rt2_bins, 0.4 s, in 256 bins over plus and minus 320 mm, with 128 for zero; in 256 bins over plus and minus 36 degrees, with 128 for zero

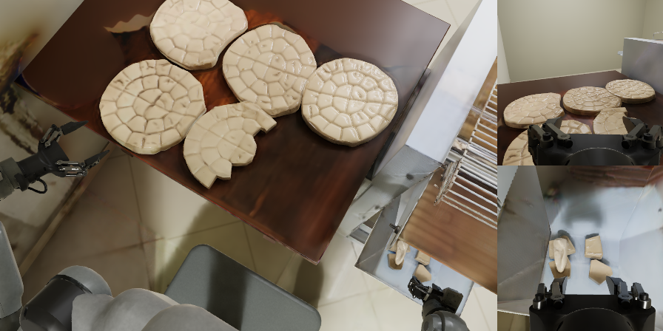R 476 -427 -189, 48 7 -88, 14 -99 -1, 58. L 293 451 236, 89 -36 -28, -37 -93 1, 89. Camera 133 -38 1217, 27 16 -95, 51 -86 0

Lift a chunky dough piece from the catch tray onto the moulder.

0 143 125 116 127 125 131 90 128 128 128 128 128 128 0
